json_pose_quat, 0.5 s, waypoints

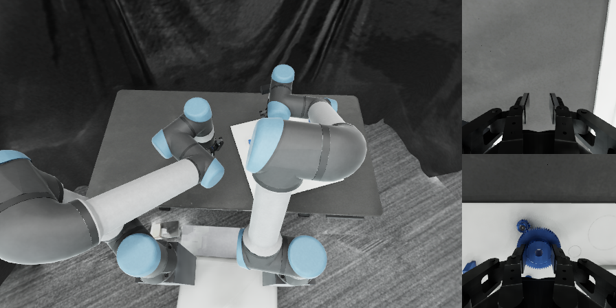R 573 -201 68, 1 0 -100, 27 -96 0, 31. L 372 71 138, 0 0 -100, 28 -96 0, 27. Camera -92 -42 1046, 46 2 -89, 1 -100 -2
{"right": {"position": [0.573, -0.201, 0.068], "rotation": [0.000, -0.990, -0.138, -0.004], "gripper": 0.031}, "left": {"position": [0.372, 0.071, 0.138], "rotation": [0.000, -0.990, -0.141, -0.003], "gripper": 0.027}}

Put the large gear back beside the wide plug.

{"right": {"position": [0.618, -0.309, 0.042], "rotation": [0.000, -0.990, -0.138, -0.002], "gripper": 0.000}}
